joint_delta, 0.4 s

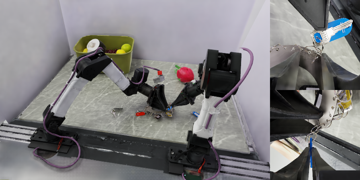R joints -7 89 52 -57 -43 13, 214 -210 103, 3 68 -73, -35 -68 -64, 4. L joints -48 134 76 42 67 -2, 222 -177 70, -43 -90 -10, -87 39 29, 30. Camera -452 -143 705, 77 14 -62, 17 -98 0

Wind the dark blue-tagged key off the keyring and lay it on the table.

R503495497515501497496 L492476463539493678500
